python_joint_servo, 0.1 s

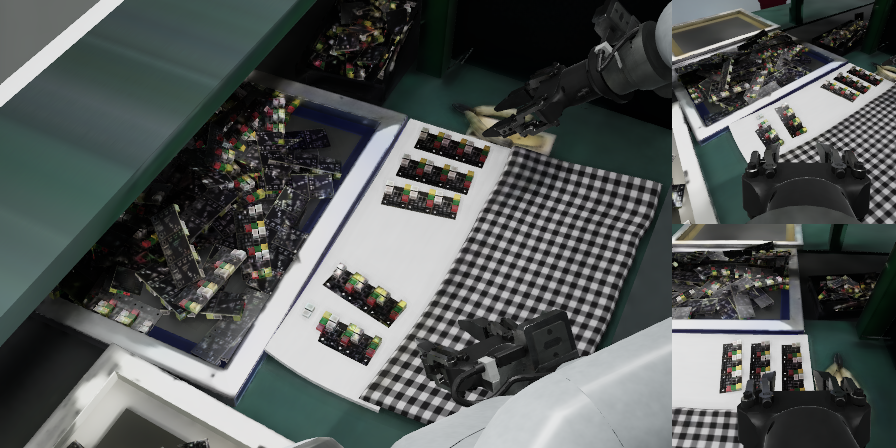R joints 72 -48 -143 130 48 -33 23, 350 -304 90, 69 3 -73, 7 -100 3, 54. L joints -20 -39 123 -136 -65 -15 -58, 272 73 126, 62 -46 -64, -59 -80 1, 53. Camera 149 550 889, 30 -56 -77, -88 -47 0
right.servo_j([1.254, -0.842, -2.499, 2.270, 0.846, -0.580, 0.410])
right.gripper.move(0.054)
left.servo_j([-0.349, -0.681, 2.140, -2.373, -1.143, -0.265, -1.012])
left.gripper.move(0.053)

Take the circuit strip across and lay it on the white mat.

finish()
